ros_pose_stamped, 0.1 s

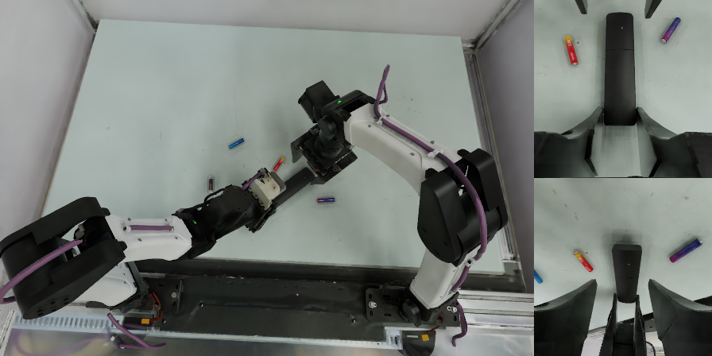R 297 -66 64, 7 5 -100, -76 -64 -9, 64. L 218 23 30, 56 -65 -52, -76 -65 0, 38. Camera -27 21 821, 36 1 -93, 5 -100 1
right_pose: {position: {x: 0.2967, y: -0.0665, z: 0.0639}, orientation: {x: -0.906, y: 0.422, z: -0.022, w: 0.039}}
right_gripper: {position: 0.0637}
left_pose: {position: {x: 0.2180, y: 0.0229, z: 0.0296}, orientation: {x: 0.792, y: -0.365, z: 0.445, w: 0.204}}
left_gripper: {position: 0.0382}

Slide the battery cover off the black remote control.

right_pose: {position: {x: 0.2950, y: -0.0659, z: 0.0578}, orientation: {x: -0.907, y: 0.419, z: -0.015, w: 0.035}}
right_gripper: {position: 0.0536}
left_pose: {position: {x: 0.2180, y: 0.0229, z: 0.0295}, orientation: {x: 0.792, y: -0.365, z: 0.445, w: 0.204}}
left_gripper: {position: 0.0000}
